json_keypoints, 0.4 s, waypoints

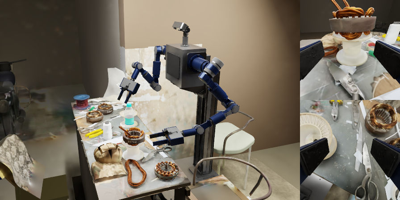R 420 -221 162, 54 19 -82, 48 -87 11, 71. L 378 366 100, 98 -14 -11, -15 -99 0, 86. Camera 896 1742 897, -32 -88 -34, -94 34 0
{"right": {"points": [355.9, -243.8, 260.7, 398.3, -181.7, 156.7, 442.0, -261.2, 167.1]}, "left": {"points": [260.4, 383.6, 113.4, 370.6, 313.7, 99.6, 386.1, 418.6, 100.0]}}

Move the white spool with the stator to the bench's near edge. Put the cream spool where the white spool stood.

{"right": {"points": [372.9, -175.1, 270.1, 383.8, -112.8, 159.4, 435.0, -182.3, 159.0]}, "left": {"points": [261.6, 382.7, 71.0, 370.3, 309.6, 63.9, 388.8, 414.0, 64.7]}}
